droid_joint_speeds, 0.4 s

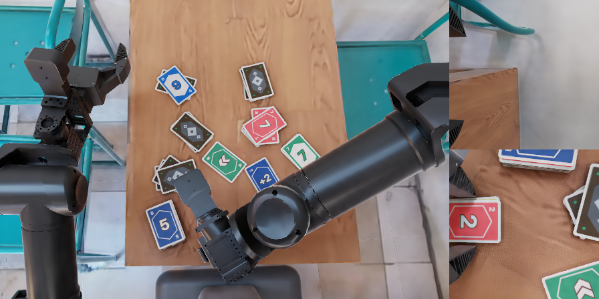R joints -86 -20 121 -130 -151 3 -69, 182 -3 14, 0 0 -100, 49 -87 0, 60. L joints -1 10 1 -117 9 41 -6, 578 232 118, 94 -15 -29, -15 -99 1, 94. Camera 189 -1 750, 24 -1 -97, -4 -100 0

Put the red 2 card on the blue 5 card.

[0.01, 0.01, 0.01, 0.01, 0.01, 0.00, 0.01, 0.35, 0.00, 0.00, 0.00, 0.00, 0.00, 0.00, 0.00, 0.00]
